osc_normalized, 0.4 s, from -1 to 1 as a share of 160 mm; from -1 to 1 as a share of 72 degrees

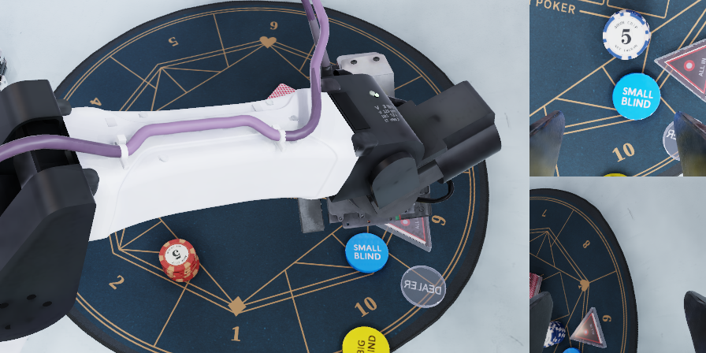R 278 -307 237, 89 -10 -44, -30 -85 -42, 86. L 265 -63 108, 61 4 -79, 15 -99 6, 70. Camera -127 16 731, 56 2 -83, 4 -100 0

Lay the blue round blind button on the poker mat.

[0.000, 0.000, 0.000, 0.000, 0.000, 0.000, -1.00, -0.003, -0.110, -0.114, 0.010, 0.012, -0.010, -0.63]
